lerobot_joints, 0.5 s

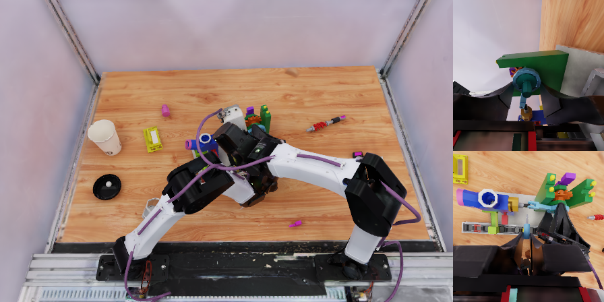R joints 54 99 73 -22 29 22, 311 7 138, 73 19 -66, 33 -94 10, 13. L joints -59 139 73 61 -57 90, 399 -53 93, 100 -4 -5, -4 7 -100, 59. Camera -179 3 955, 51 4 -86, 1 -100 -4
{"right_j1.pos": 54.5, "right_j2.pos": 99.3, "right_j3.pos": 72.6, "right_j4.pos": -22.2, "right_j5.pos": 29.0, "right_j6.pos": 21.6, "right_grip.pos": 15, "left_j1.pos": -59.5, "left_j2.pos": 138.6, "left_j3.pos": 73.3, "left_j4.pos": 61.1, "left_j5.pos": -56.9, "left_j6.pos": 90.2, "left_grip.pos": 68}

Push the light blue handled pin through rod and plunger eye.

{"right_j1.pos": 53.7, "right_j2.pos": 100.6, "right_j3.pos": 77.3, "right_j4.pos": -27.2, "right_j5.pos": 27.1, "right_j6.pos": 21.6, "right_grip.pos": 0, "left_j1.pos": -59.0, "left_j2.pos": 138.8, "left_j3.pos": 73.8, "left_j4.pos": 59.9, "left_j5.pos": -60.4, "left_j6.pos": 88.9, "left_grip.pos": 21}
